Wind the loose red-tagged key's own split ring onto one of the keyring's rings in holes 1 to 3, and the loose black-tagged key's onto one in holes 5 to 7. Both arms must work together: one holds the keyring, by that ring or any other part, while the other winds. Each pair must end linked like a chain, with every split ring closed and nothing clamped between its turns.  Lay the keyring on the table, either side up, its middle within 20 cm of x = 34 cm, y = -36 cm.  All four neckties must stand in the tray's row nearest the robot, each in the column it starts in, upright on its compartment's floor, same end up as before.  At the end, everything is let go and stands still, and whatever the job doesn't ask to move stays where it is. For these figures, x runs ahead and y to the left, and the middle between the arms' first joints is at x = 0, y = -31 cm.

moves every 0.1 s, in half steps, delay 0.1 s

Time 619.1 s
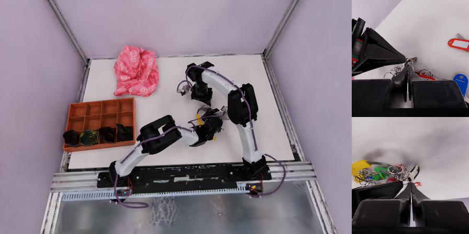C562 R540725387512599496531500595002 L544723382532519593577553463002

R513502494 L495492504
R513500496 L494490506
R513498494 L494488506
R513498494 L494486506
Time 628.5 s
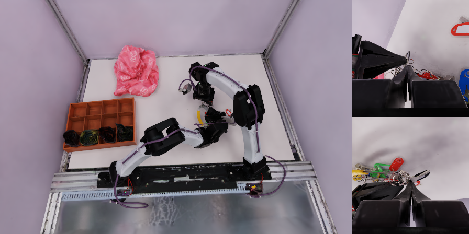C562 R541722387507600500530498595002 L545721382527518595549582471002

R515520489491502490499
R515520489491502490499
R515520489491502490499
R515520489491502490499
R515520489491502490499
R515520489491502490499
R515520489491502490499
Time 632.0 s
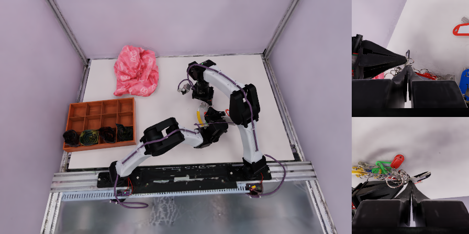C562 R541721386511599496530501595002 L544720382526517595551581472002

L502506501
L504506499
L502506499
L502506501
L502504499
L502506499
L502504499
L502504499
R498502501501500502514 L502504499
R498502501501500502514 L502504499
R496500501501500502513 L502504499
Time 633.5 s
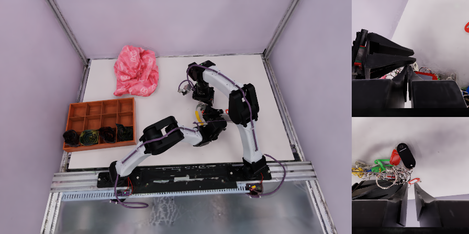C562 R542722387515599496531499595015 L541720384521517596551582474002

R489492497500498506500 L521506485498510499499
R489492497500498506500 L519506488498508499499
R491492497500500506500 L517506488498508499499
R492492500 L516504491498506499499
R492492500 L514504491498506499499
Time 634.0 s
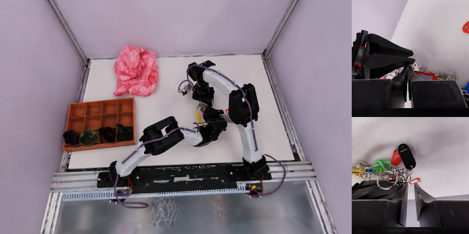C562 R542722387514599495531501595015 L542720384522517596551582474002

R492492502 L512504492498506501499
R493492504 L511504495
R491494505504498505500 L507504496
R492494507506498505500 L508502498
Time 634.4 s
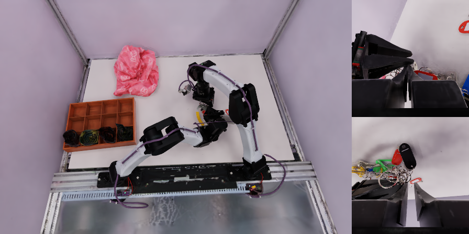C562 R543722386514599494531502595015 L543721383524518596550582472002

R492494507506500505500 L506502498
R495496506
R499498504
R506500505 L490498507502494499499
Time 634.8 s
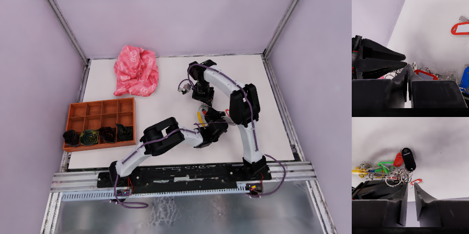C562 R541721386510599494531502595015 L545721382527518594549582470002

R507502502 L488498510502494499499
R507500502 L490498509502494499499
R507500502 L490498509502494499499
R505502503 L490498507
R504502501 L490498507
L492498507
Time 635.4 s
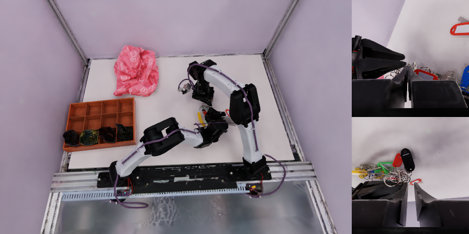C562 R541721387511599495531501595015 L545721382527518594549582470002

R504502499 L492500507
L494500506
L495502504
L498504501
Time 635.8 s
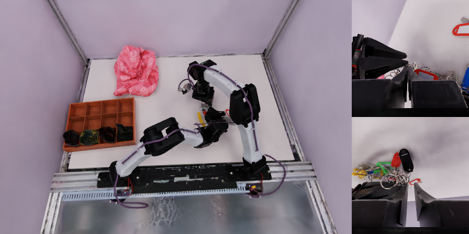C562 R542721387511599496531500595015 L544720382526518595550582471002

hold
hold
hold
hold
hold
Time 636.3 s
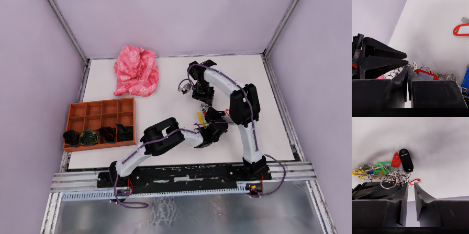C562 R542721387511599496531500595015 L544720382526517595551581472002

R500496500
R501494502499500502500
R501486504500500506500
R504480505500500508500
R507472508504498511500
R505464511505498515500
R513466515506492525500 L498500501495500491499
R522472518508488533500 L496500501492500480499
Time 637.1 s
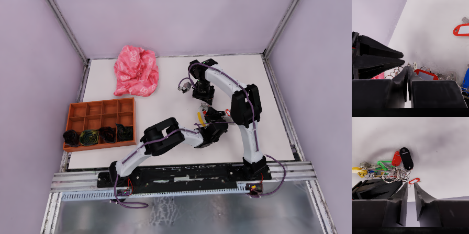C562 R541718387506600498530500596015 L544720382526517595551581472002

R529482518508482541500 L496498501489500470499
R525482526511478549500 L496496501487502464499
R516486531513474555500 L495492497486504460499
R507492531513470557500 L494488495485506459499
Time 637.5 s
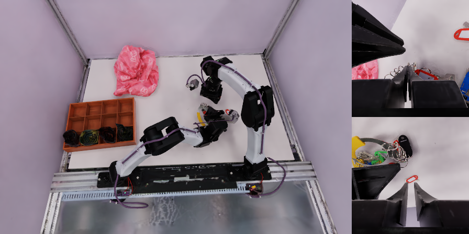C562 R548715388489599500524503597015 L543722383525518595561573470002

R502500527511468557500 L496478495487506456499
R496502522511466557500 L503464495488506454499
R489500520510474545500 L505458494492506461499
R487498519510474545500 L505458494492506461499
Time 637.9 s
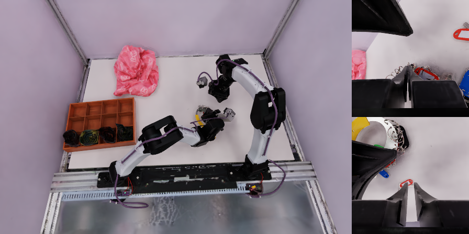C562 R552716389467594500512505599015 L542724383527520594571562466002

R489496518510474545500 L503460495492506461499
R492496515507478542500 L503462495493506464499
R495494512506484532500 L501460496492506461499
R490494509505490524500 L501460496492506459499
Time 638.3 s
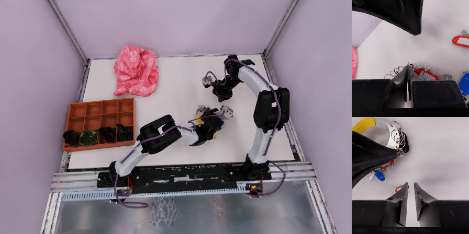C562 R553716391453588499503503600015 L542724383529519594578551465002

R485496505503492516500 L498458494490506455499
R487498504502496512500 L501458496489506451499
R489496505501496510500 L501458496489506449499
R491496505501498510500 L503458495489506449499
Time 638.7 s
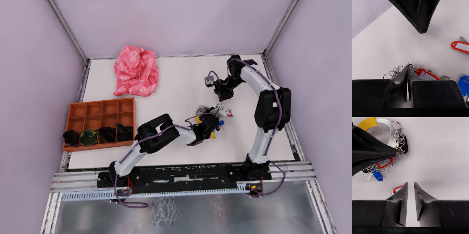C562 R552716391451587498501502600015 L541723384532519593586536463002

R491496505500498508500 L503458495492506461499
R493498504502500506500 L504458493497506470499
R497500505 L506458492500508479499
R499500504 L504460493501508483499
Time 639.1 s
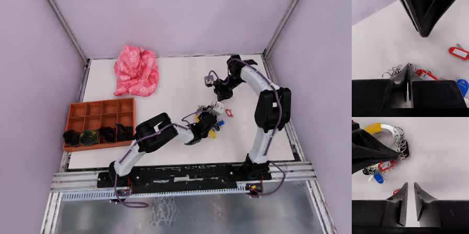C562 R551716391447585498499502600015 L541723384533518592589525463002

L504458493500508485499
L504460493500506487499
L505460494501506489499
L506468498501504491499
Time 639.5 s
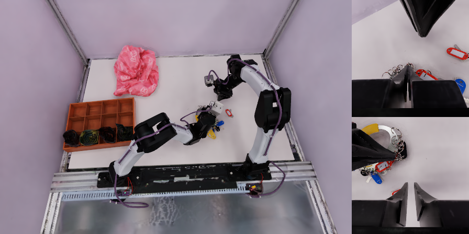C562 R550715392447585499499501600015 L541720383536517592590521461002

L504482499
hold
L498504501
L498506501
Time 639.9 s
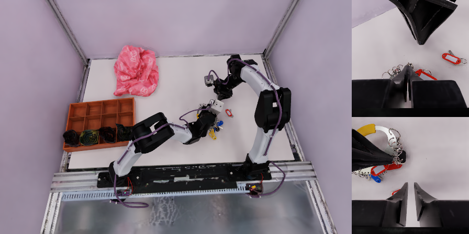C562 R550715392447585499499501600015 L542718383538516591589519460002

L498504501
L498504501
L498504501
L498504501
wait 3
R502502499499500502500
R503502497500502506500
R505504494501502510500
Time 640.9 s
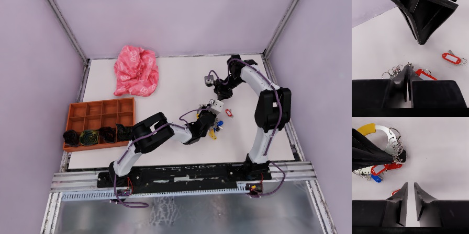C562 R551716392447585499500502600015 L541718383538516591589519460002

R502502493501504516500
R498494494505504524500 L496504501496498501499
R494486495507504529500 L494506502492496500499
R496486493509506535500 L490508503485494500499
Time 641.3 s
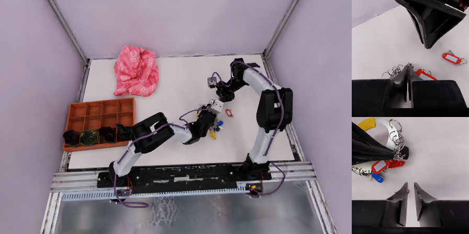C562 R554719389442582499505505600015 L541718383538516591590518460002

R494488494510506539500 L487508504479490500499
R494490494512506545500 L483506505473488502499
R494488494512506546500 L483498507468486499499
R493486496515506550500 L482492510466484498499
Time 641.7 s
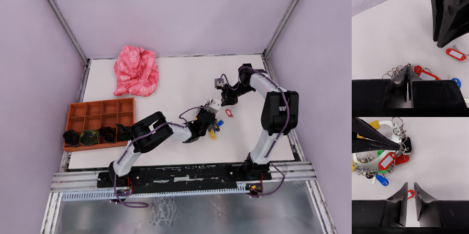C562 R556721386430571504511506599015 L539722384534526590591515462002

R492484494516506552500 L480494508463482497499
R487482500515502541500 L477496507463482497499
R483478507515498529500 L478500503466484498499
R481474512514494519500 L477502501468484499499
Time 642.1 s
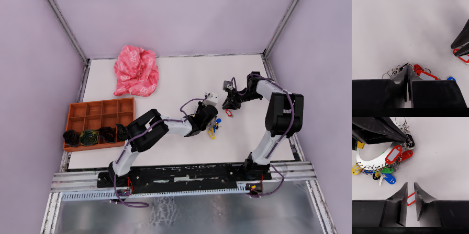C562 R558721384419558510516506598015 L535723386526540588594508468002

R482478510512494513500 L477500499470484499499
R483482505509494510500 L477500499470484499499
R485484505507494508500 L475498499470484499499
R489486504506496506500 L477498499473486500499
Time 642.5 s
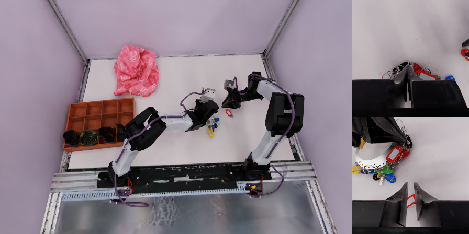C562 R556720385417555510515504599015 L532725387520551584597504474002

R492488502503498503500 L479498498475486501499
R494492502 L482498497480488502499
R497494503 L484500496480490502499
R499496502 L484504496482490503499
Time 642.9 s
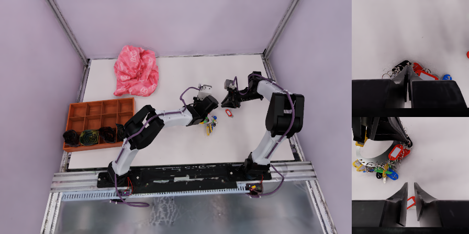C562 R556719385416553511514502599015 L529725388516558580598501480002

L485506498481490506499
L485510498481490506499
L485514498481492506499
L483524499480492508499
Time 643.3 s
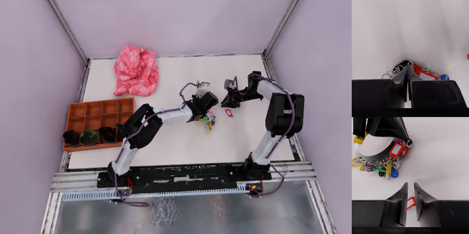C562 R555719385416553511514502599015 L528723389513563577599499484002

L480530496480492510499
L482532497480494510499
L482534495480496510499
L486532494484498509499
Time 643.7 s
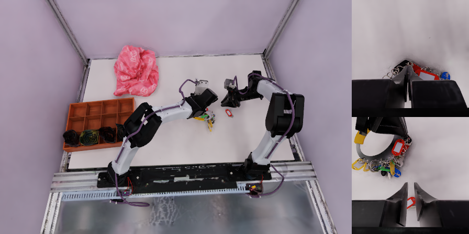C562 R555718386416553511514502599015 L526724389511567573599499486002

L489528493486498509499
L493526492490498507499
L495524491492500507499
L496522493492500509499
